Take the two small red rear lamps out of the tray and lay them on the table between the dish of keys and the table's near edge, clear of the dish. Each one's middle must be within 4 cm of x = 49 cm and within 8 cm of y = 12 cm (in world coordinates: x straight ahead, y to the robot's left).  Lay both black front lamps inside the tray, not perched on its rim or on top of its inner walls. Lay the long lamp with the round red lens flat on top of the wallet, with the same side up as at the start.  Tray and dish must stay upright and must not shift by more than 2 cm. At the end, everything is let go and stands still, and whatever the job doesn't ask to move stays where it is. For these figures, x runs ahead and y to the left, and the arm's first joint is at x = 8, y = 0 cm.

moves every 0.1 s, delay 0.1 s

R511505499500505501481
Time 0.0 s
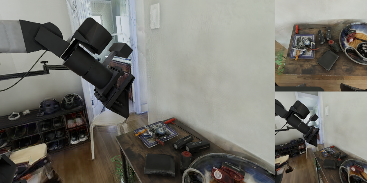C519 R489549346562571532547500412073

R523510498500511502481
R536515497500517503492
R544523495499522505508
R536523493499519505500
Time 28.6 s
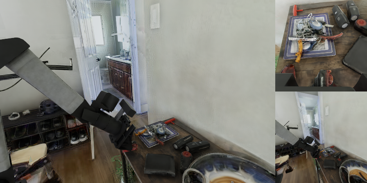C519 R489601370565569531540504409038

R511495515504497496490
R512494514504498496490
R513493514504498495490
R512495513503498496490
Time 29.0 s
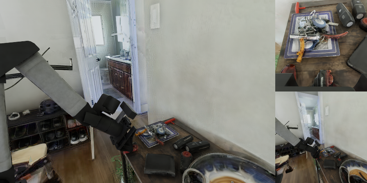C519 R489604372565569534543504410038

R510496512502497497490
R508497510
R506497509
R505497507
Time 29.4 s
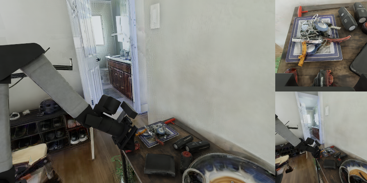C519 R491604374566566536544505410038

R504497506
R503497506
R503497506
R502497504
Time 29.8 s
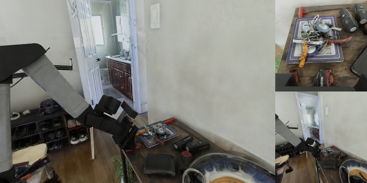C519 R491604375566565537545505411038

R501497502
R501497501
R500497500
R500498500
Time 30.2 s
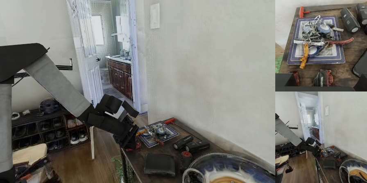C519 R492604376565566537545505411038

R501498500
R501498500
R501498500
R500498500
R500498500
R500498501
R500498500
R501498500500501500518
R501498500500501500518
R501498500500501500518
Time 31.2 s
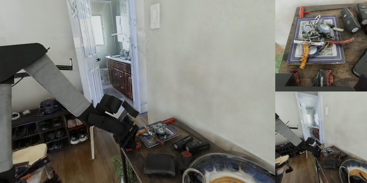C519 R492604376565567537545505411046

R502497501
R503495502
R503495503
R503495503
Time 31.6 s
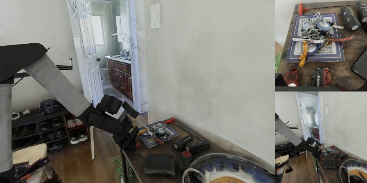C519 R491604375564568536545504411056

R503496503
R499480500502501498500
R494464497502501497500
R504448492502502496500
R515441488502504495500
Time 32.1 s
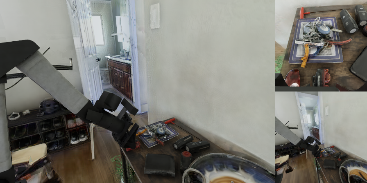C519 R491598375565566537545505411056

R529462486499504496494
R536486482497504498494
R537505480494503500500
R521517486493500503500
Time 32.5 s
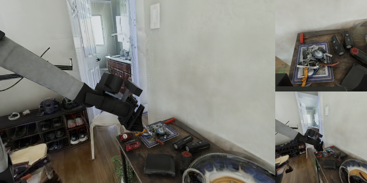C519 R502581373574557537540507409049

R521520491494498503500
R526518492495498503500
R537515493496499501500
R529513493497499501500
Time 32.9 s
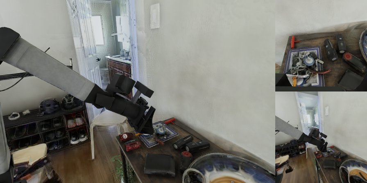C519 R512582370574558533538504408050

R528513493497499500500
R530513495497498500500
R539513496498499499500
R530513495
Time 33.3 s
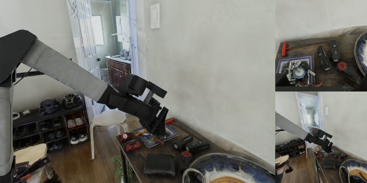C519 R523583368576557531536502407050

R530514494
R532515496498498499500
R538516497498499499500
R529517495
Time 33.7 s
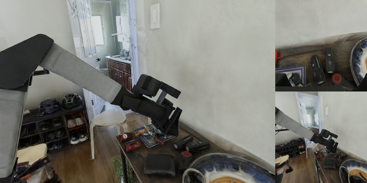C519 R534583367578555530534502406050

R522521498
R517524501497498501500
R515527503498498502500
R513528501498498502500
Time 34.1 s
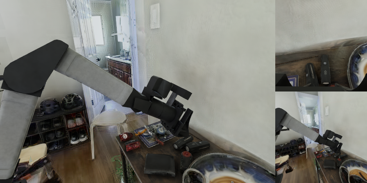C519 R542584366579554528533501406050

R512525500
R511521499
R511518500
R510517501
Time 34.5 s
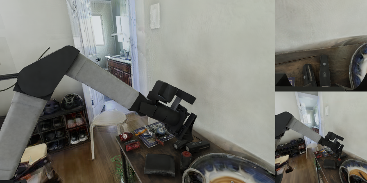C519 R545589366578556528533501406050

R511518501498499500500
R510519501
R507518500
R504517498
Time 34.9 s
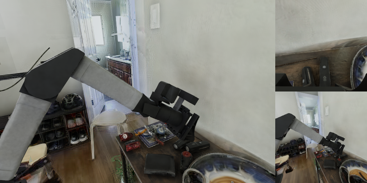C519 R547590367578555528533500406050

R503515498
R503515498
R503515498
R503515498
R503513498
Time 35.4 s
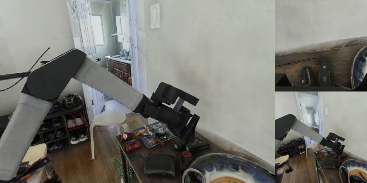C519 R547591367578556528534500406050

R502508498
R502501500
R502496501
R501497502
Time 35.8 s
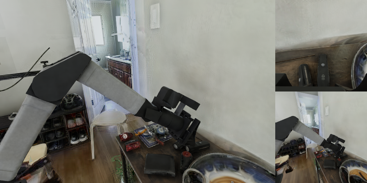C519 R548594366578557527534499406050

R500498502
hold
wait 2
R508508503
R516514504
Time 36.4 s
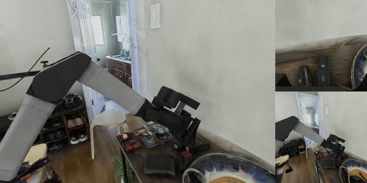C519 R548594367578556527534499406050

R516517504
R513521502
R510520500
R511517501
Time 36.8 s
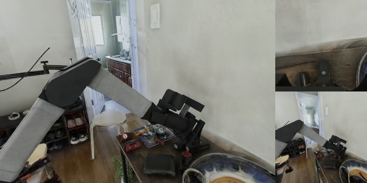C519 R554598369579555528534499406050

R506512500
R505511500
R504511500
R506512500
